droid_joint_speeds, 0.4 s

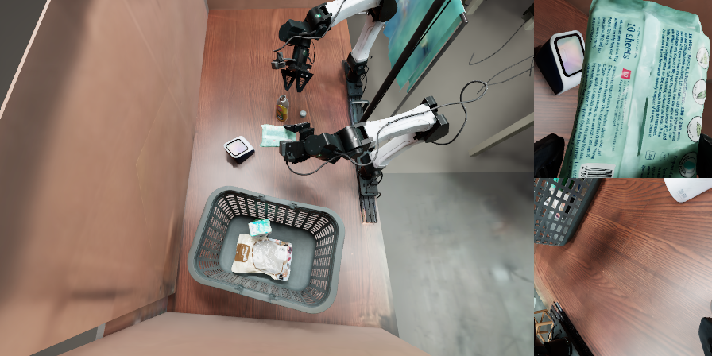R joints 18 87 75 -44 -41 13, 321 -23 250, 20 75 -62, 38 -65 -66, 99. L joints 15 70 62 -30 43 -29, 356 221 297, 72 -52 -46, -1 -66 75, 75. Camera 411 651 1072, 1 -35 -94, -100 0 -1

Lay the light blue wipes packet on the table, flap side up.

[-0.04, 0.06, -0.46, 1.46, -0.44, 1.26, 0.00, -0.71, -0.08, -0.90, 1.79, -0.23, -1.56, 0.28]
